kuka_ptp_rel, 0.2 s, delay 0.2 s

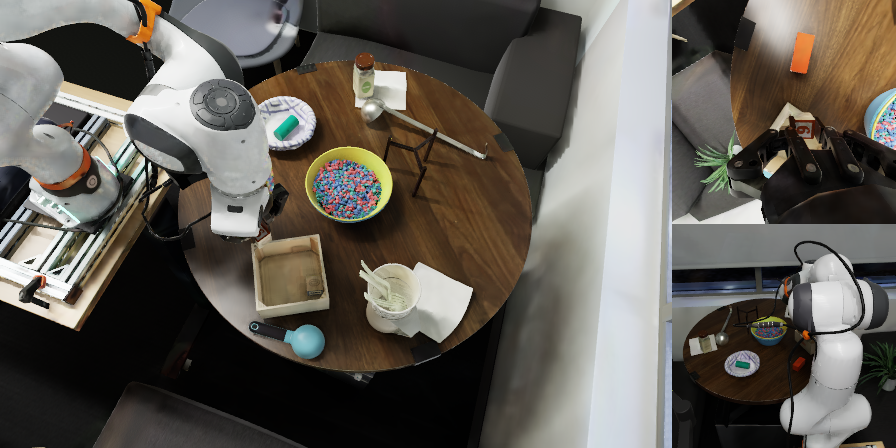R joints 3 -6 -4 -131 -2 124 26, 490 -15 105, -4 -1 -100, 46 89 -2, 30. Camera 738 -277 817, -15 41 -90, 93 36 1

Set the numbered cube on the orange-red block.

PTP_REL {A1 0.48, A2 -0.57, A3 0.90, A4 -3.52, A5 0.14, A6 2.96, A7 1.91}
GRIP(0.0)
